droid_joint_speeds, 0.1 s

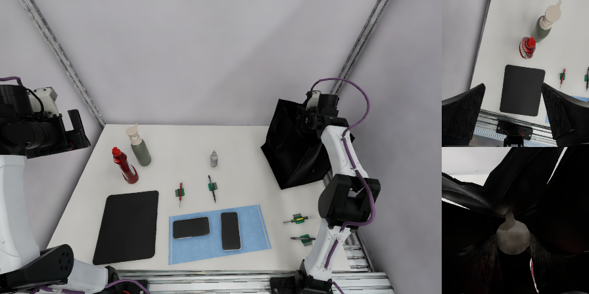R joints -10 119 113 -33 -10 -3, 559 -376 213, 79 4 -61, -1 -100 -7, 47. L joints 14 91 125 -80 -1 -1, 326 393 375, 68 18 -71, 26 -97 0, 86. Camera -49 -19 842, 62 -3 -79, -2 -100 2

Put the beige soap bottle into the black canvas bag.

[-0.04, -0.17, -0.21, 0.07, 0.00, -0.08, 0.90, -0.32, 0.09, -0.17, -0.06, -0.22, -0.17, 0.04]
